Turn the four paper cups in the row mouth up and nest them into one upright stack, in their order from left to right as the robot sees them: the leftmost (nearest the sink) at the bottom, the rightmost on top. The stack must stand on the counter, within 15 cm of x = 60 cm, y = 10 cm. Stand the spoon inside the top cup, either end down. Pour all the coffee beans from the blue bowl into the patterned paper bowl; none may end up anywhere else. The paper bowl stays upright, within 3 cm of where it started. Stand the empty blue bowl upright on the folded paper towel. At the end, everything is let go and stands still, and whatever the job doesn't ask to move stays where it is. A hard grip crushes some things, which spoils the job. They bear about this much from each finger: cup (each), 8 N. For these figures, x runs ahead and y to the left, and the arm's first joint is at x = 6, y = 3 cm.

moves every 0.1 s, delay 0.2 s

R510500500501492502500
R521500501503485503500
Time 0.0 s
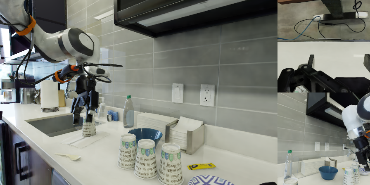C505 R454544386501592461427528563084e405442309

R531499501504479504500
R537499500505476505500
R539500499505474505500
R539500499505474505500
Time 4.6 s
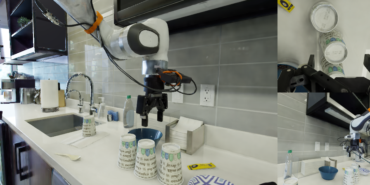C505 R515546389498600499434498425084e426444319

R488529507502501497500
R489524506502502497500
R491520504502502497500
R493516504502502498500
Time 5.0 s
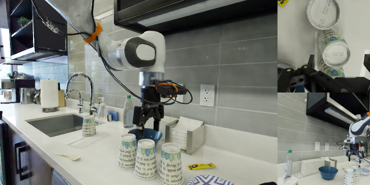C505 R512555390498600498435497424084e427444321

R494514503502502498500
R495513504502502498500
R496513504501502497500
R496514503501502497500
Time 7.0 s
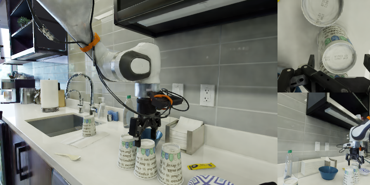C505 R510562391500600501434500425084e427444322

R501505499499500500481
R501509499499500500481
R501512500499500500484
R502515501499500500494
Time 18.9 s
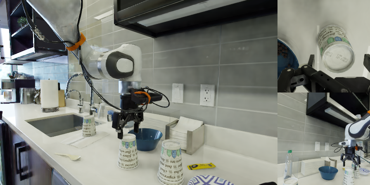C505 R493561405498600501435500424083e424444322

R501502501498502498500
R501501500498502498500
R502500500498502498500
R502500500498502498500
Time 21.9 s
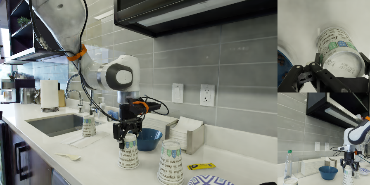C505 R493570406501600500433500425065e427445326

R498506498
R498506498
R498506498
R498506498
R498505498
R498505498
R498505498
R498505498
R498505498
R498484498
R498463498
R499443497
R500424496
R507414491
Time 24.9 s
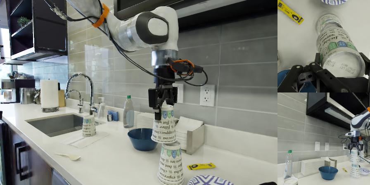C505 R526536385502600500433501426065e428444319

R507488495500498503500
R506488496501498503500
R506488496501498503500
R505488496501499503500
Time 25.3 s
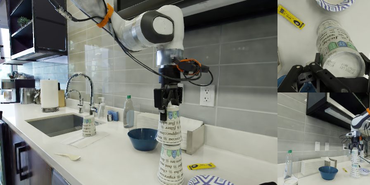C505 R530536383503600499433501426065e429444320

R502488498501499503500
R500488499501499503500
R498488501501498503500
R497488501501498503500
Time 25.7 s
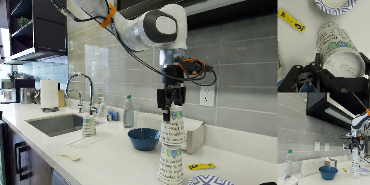C505 R531536382503600499432501426065e430445320

R497489501501498503500
R497490501501499503500
R498493501
R499497501
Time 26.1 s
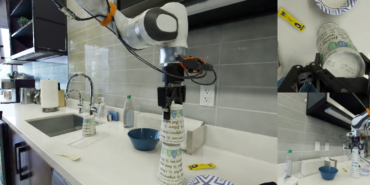C505 R531534382501600499433500425065e430445320

hold
R499502501
R499502501
hold
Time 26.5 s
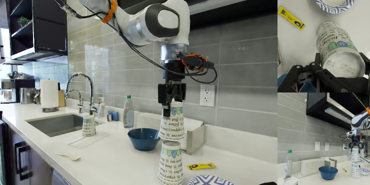C505 R531533382500600500434500425065e430445320

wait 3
R500514500
R500529500
R501534501
R501544501
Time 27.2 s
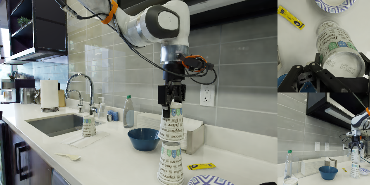C505 R531535382499600499434499425065e431445321

R501547501
R500542501
R499537500
R499532500
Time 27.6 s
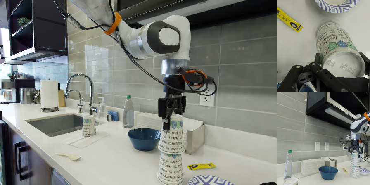C505 R531547382498600498433498426065e434446323

R499522500
R498520499
R498518499
R498517499
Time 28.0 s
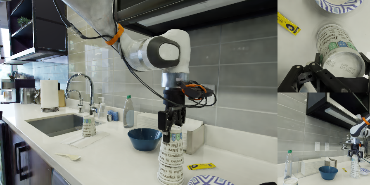C505 R531555382498600498433498426065e436447325

R498514500
R498512500
R498512500
R498512500
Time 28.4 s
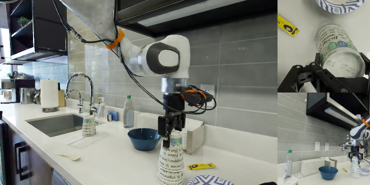C505 R531558382498600498433498426065e437448326

R498513500
R498513499
R498511499
R498508500
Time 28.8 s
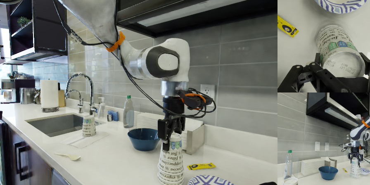C505 R531561382498600498433498426065e437448327

R498506500
R499504500
R499503500
R499503500
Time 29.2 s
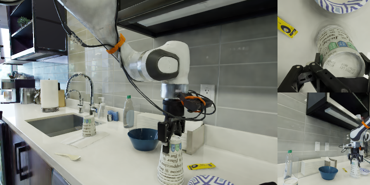C505 R531563382498600498433498426065e438449327

R498503500
R498503499
R497502499
R497499499
R498498499
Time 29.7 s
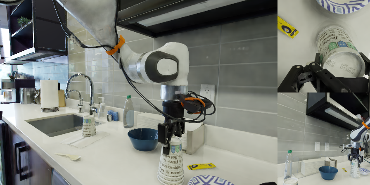C505 R531564382500600499433499425065e438448327

R498497499
R498497499
R499498499
R499498500
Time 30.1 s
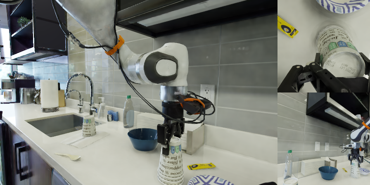C505 R531564382500600500434500425065e437448326

hold
hold
hold
hold
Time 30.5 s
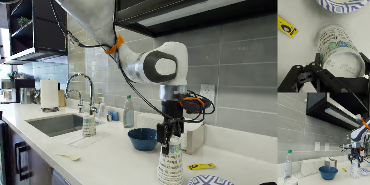C505 R531563382500600500434500425065e437448326

R500487500500500500519
R500473500500500500519
R491460508500500501516
R482451516499499501507
R474462526
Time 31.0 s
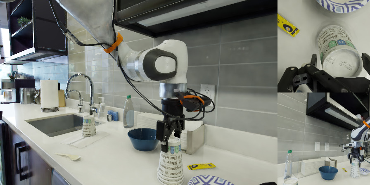C505 R531561382501600501434501425080e436447325

R469477532
R466492534497501501500
R476500523496502501500
R476504520496502500500
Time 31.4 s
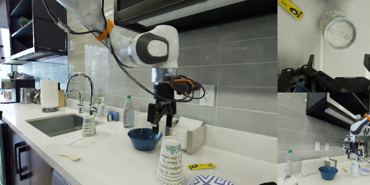C505 R522549392500600503436503424084e430445322

R475504520496502500500
R471503524496502500500
R477502519497502499500
R476501520497501499500
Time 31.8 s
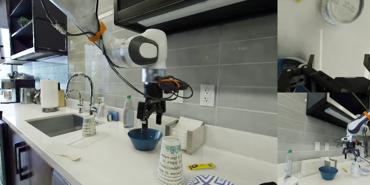C505 R515550399499600503436501423084e429445323

R475501522497501499500
R472501526497502499500
R478501520497502498500
R477501521497502498500
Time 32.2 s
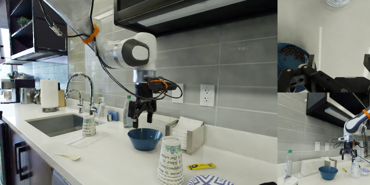C505 R505551408498600502436501423084e427445325

R477502523497502498500
R473502527498502498500
R481502521498501498500
R480503523498501498500
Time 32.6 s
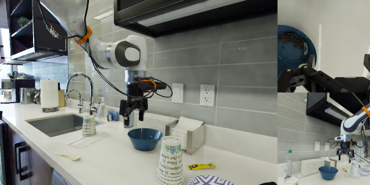C505 R496551415498600502437500423084e426445326

R480503526498502498500
R476504531498502498500
R483504526498502498500
R483505529498501498500
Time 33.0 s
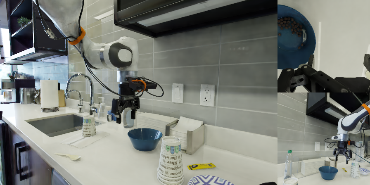C505 R487551422498600502437500422084e425445327

R484505533498502498500
R481505538498502498500
R487505533498502498500
R485505534498501498500
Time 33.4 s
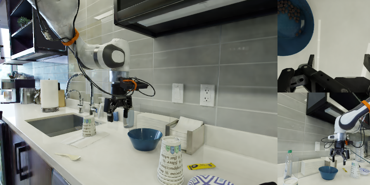C505 R478551429498600502438500422084e424445329

R484506536498502498500
R480506539498502498500
R486505533498502498500
R484505534498501498500
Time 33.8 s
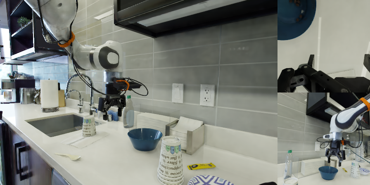C505 R471551437498600502438500422084e424447333

R483505535498502498500
R479505539497502498500
R485506532497502498500
R483506533497502499500
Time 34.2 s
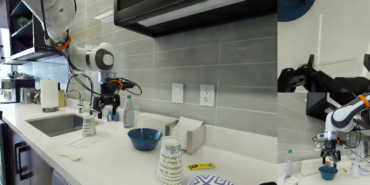C505 R464552444499600502438501421084e424448336

R482506534497502499500
R478506538497502499500
R484506531496502499500
R482506532496502498500
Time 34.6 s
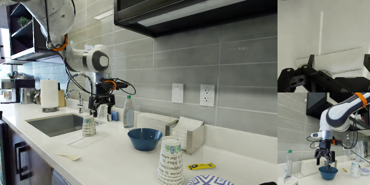C505 R455552454499600503439502421084e424450341

R481506534496502498500
R477506538496502498500
R483506531496502499500
R482507532496502499500
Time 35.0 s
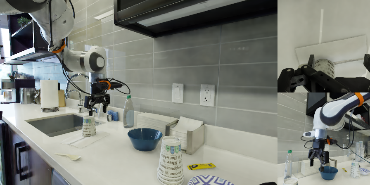C505 R447552462499600503439501420084e424453347

R481508534497502498500
R478508538497502498500
R483508531497502498500
R482509532496502498500
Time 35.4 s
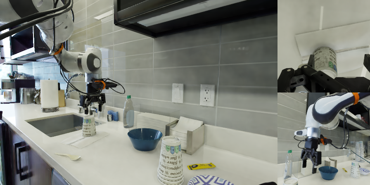C505 R439552470498600503440501420084e424456352

R483509532496502498500
R483509533497502498500
R484510531497502498500
R491510524497503498500
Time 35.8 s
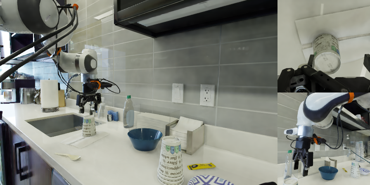C505 R432553476498600502441501420084e423460357

R497515517496503498500
R501518513497503497500
R503520510497503497500
R503520509497503497500
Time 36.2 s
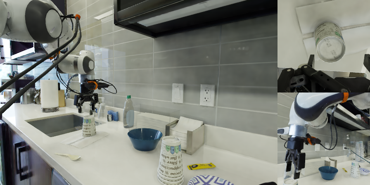C505 R427554482498600502441500419084e422464362

R502518509497503497500
R502517509498502497500
R502517510498502497500
R502517510499502497500
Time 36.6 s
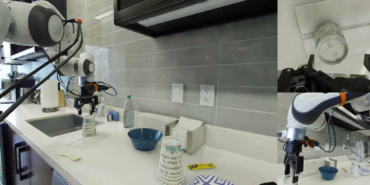C505 R426558483498600501441499419084e423466364

R503515509499503498500
R504512509499503498500
R504510509499503497500
R504509509499503497500
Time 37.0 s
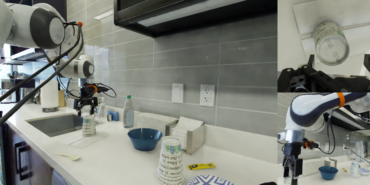C505 R426560483498600500441499419084e423467365

R504509508499503497500
R504509507499503497500
R504509506
R503506504
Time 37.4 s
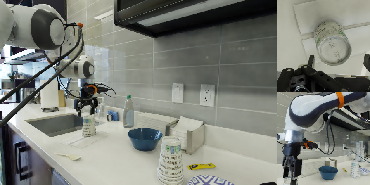C505 R426561484499600500440500420084e423468366

R502503502
R502499500
R502497498
R501497497
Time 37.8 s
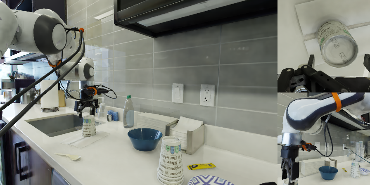C505 R426563486500600500439500421084e423470368

R501498496
R500499496
R500499497
R500499497
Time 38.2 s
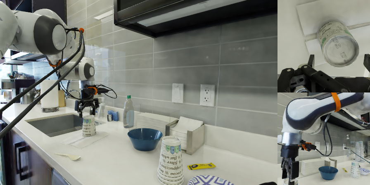C505 R427562486500600500439500421084e423470368

R499499498
R499499498
R500499498
R501503497500499500481
R502506497500499500481
R502510496500499500484
R502513496500499501494
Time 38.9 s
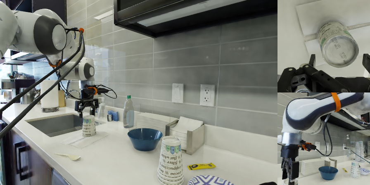C505 R427562485500600500439500421071e423470368

R502515497
R503516499
R502514501
R502514503
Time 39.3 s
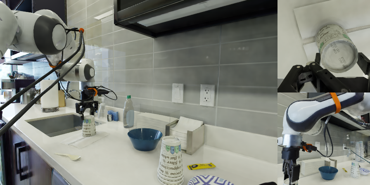C505 R427565484501600498438498421065e423470368

R502514503503499501500
R502514504503499501500
R501515504503499501500
R501516504
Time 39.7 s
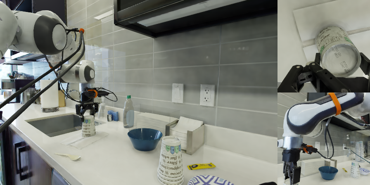C505 R428567483501600498438498421065e423470368

R501514505
R501512505
R501509505
R501507505
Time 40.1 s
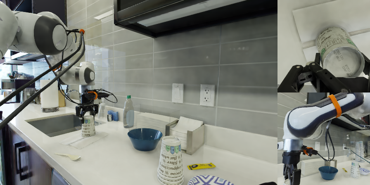C505 R428569483501600498438498421065e423470368

R501507505
R501507505
R501507504
R500506502
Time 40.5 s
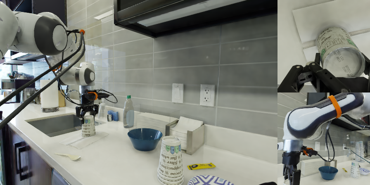C505 R428570484501600499438499421065e423470368

R500506501
R499505500
R499505500
R499505500
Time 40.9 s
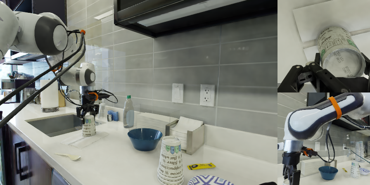C505 R428570484500600500439500421065e423470368

R499504500
R499504500
R499504500
R499504500
R499504500
R499503500
R499503500
R499503500
R499503500
R499503500
R499480500
R499457500
R501434498
R504414495
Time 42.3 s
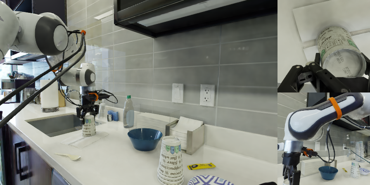C505 R428570484500600501439500421065e424470368

R504425493
R509425485
R513427477
R524432465
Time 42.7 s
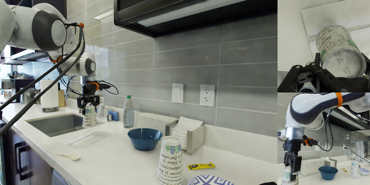C505 R430552485501600502439502421065e424466364

R533435456
R534448451
R531462448
R526474448
